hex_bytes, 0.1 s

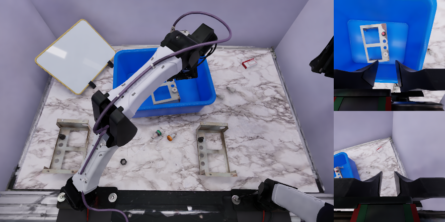R 441 383 355, 26 49 83, 95 0 -30, 40. L 50 547 438, -9 80 59, 99 -1 16, 55. Camera 715, 1 89 47, 100 -1 0

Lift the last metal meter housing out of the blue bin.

8008008008008008008E98557D78918178267E4600
